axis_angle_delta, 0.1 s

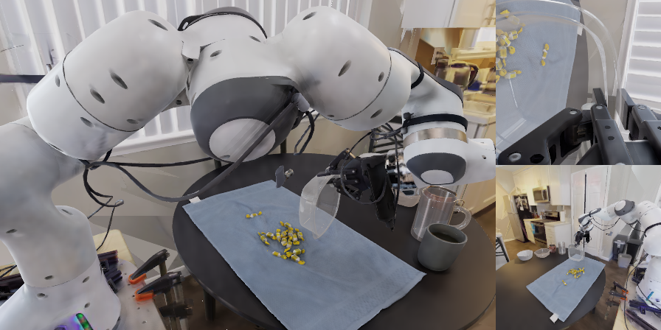R 592 -48 236, -29 87 -40, -14 37 92, 17. Camera 48 -506 579, 51 76 -41, 83 -56 0

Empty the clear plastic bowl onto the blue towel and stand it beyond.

position: 2.4 1.9 -1.1; rotation: -0.79 -0.23 0.56 11.4; gripper: 0.0
